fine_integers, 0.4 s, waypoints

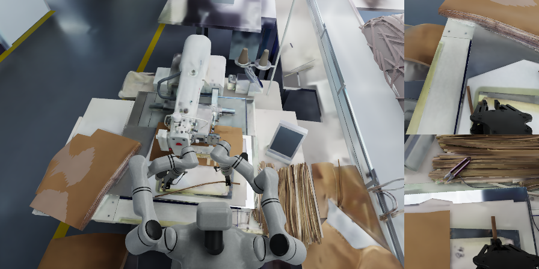R 354 -79 50, 0 -20 -98, -100 3 -1, 7. L 316 265 38, -5 43 -90, 99 14 1, 21. Camera -147 42 1201, 57 3 -82, 8 -100 1
35356,-7892,4990,20848,-21445,2240,681,31588,26546,3842,-18199,-21039,-4181,2120

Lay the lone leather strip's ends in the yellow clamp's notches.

35349,-8146,3306,20979,-20968,2464,0,29266,25600,3449,-17252,-21504,-3966,2115
